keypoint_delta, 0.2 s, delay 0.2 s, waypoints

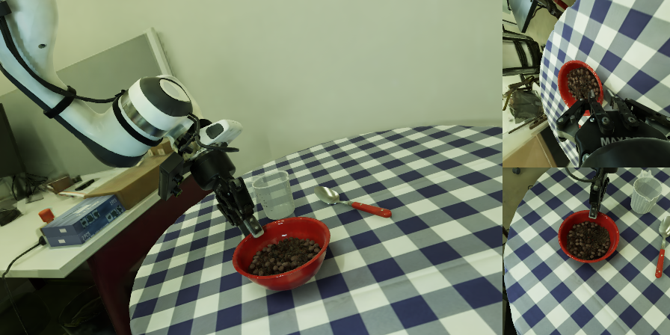R -94 292 548, 28 84 -47, -45 54 71, 32. Camera 348, -10 30 95, 95 32 0

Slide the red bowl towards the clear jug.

R502506499505500502500503509
